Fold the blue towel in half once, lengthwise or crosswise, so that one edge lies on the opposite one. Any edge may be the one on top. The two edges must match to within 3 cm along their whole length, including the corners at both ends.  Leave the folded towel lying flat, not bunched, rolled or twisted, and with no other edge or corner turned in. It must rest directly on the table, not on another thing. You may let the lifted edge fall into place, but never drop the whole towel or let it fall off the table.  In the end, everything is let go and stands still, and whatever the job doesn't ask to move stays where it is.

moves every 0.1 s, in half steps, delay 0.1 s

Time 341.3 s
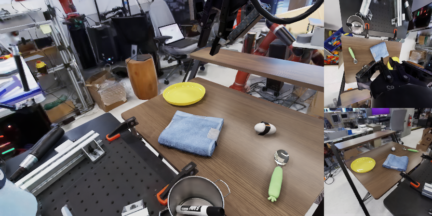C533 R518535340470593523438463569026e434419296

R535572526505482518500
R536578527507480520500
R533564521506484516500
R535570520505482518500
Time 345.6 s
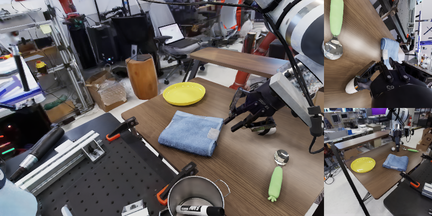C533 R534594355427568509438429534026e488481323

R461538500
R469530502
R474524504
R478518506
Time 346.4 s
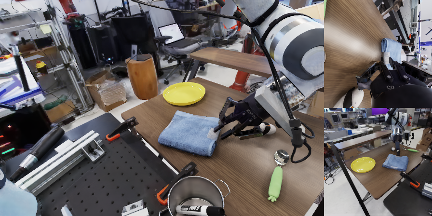C533 R528601356426567508439429534026e487481325

R483512508
R487508505502502496474
R491504505502502496474
R492504503502502496477
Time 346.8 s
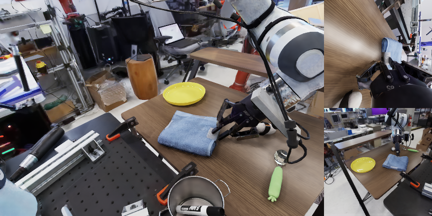C533 R526602357426567508439429534014e487481325

R494504504502502496486
R494504504502502496491
R494502504502502496491
R494502504502502496491
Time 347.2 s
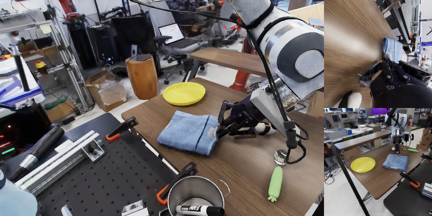C533 R526602357427568508438429534009e486481325

R495500502
R495500502
hold
hold
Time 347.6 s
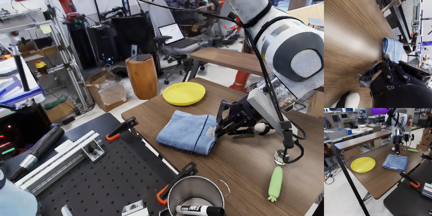C533 R525602358428568509438430534009e486479326

hold
R503500497
R503500497
R503500497
R503500497
R503500497
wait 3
R506460496493500486491
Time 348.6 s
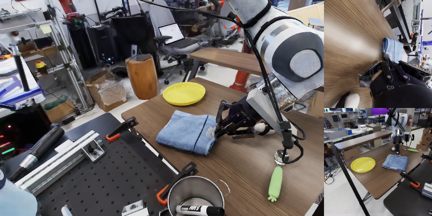C533 R525602357428568509438430534009e485477326

R511420496486500472491
R503378499478500460491
R483344504472500453491
R455352513469500450491
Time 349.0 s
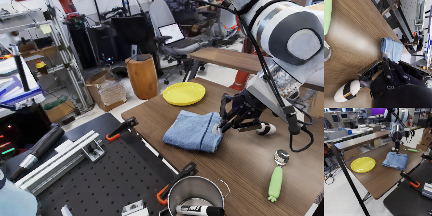C533 R530592358440580503427443538009e478465329

R431374518469502450491
R413418519469502450491
R407454519469504450491
R412484517469504450491
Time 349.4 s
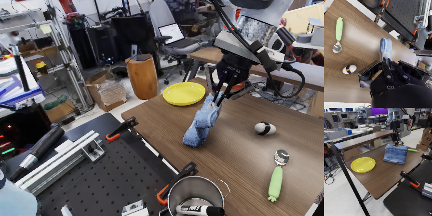C533 R524577363462592490416470544009e461445332

R419500515471504451491
R430508516472502449491
R442512514473502447491
R451516514475502448491
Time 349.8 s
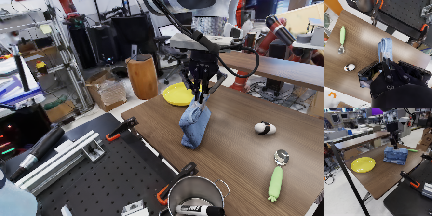C533 R514579367487596476412500547009e447437335

R456518516475502448491
R463518515476502448491
R469520515475502448491
R477524514475502446491
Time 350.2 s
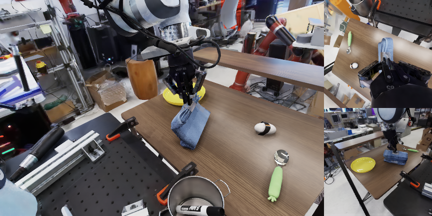C533 R508581369511592463415528545009e436437341

R480528515474502445491
R485530515474502445491
R489530515472500444491
R494528513473500442491
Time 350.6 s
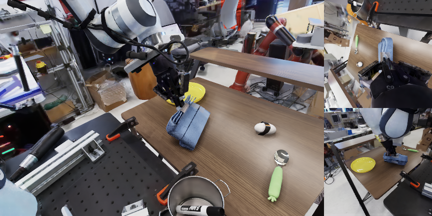C533 R503584371532582452425553540009e424442350

R498526514471500442491
R500526515471500446491
R504524517475500452491
R508522517479500458491
